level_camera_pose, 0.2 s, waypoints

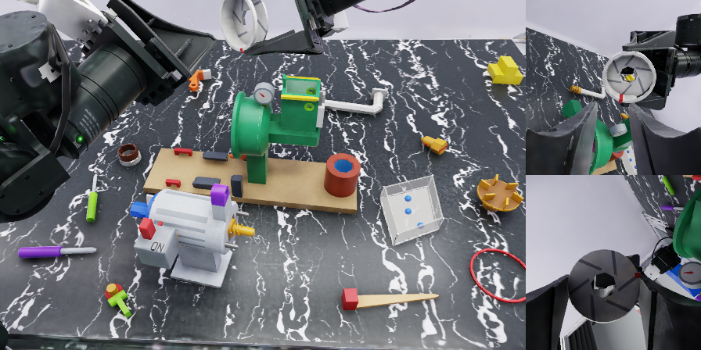R -22 238 474, -88 46 8, 32 72 -61, 71. L -86 239 422, 44 -11 89, 63 -67 -40, 35. Camera 483, -1 74 67, 100 2 0
R494560369412546508532572439071 L478560356544489589563433460035

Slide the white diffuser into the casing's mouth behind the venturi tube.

R493557366410543502532572438030 L478560356544489589562433461035
